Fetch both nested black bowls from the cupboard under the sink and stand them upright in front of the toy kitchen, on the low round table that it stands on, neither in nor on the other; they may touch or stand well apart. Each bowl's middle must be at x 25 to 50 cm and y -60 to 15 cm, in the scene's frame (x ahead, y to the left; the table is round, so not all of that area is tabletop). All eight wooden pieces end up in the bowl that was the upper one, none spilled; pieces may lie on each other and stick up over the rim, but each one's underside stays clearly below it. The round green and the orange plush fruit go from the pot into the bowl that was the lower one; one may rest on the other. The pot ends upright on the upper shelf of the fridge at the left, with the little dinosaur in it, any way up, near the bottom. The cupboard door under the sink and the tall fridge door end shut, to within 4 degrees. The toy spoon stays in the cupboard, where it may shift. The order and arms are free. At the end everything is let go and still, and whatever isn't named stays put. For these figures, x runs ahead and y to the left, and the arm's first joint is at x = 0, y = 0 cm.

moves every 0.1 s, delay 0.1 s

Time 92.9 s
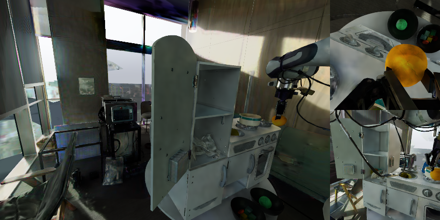C512 R662551428501600505435504424046e621484313

R504541477501510499490
R503543480501510499490
R503532486501508499490
R504531486500508499490
R505532486501509499490
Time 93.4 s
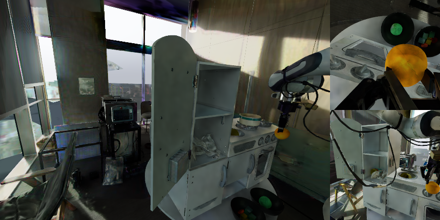C512 R663568421500600504427503431046e620483308

R506537485501509498490
R505529488501508498490
R505531487500508498490
R505532487500508498490
R506537486500509498490
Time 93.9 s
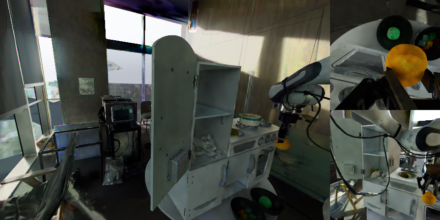C512 R663580417500600503422501437046e621483308

R507529489501507498490
R507531490501507498490
R508533490500508498490
R508539489500509498490
R507532493500507498490
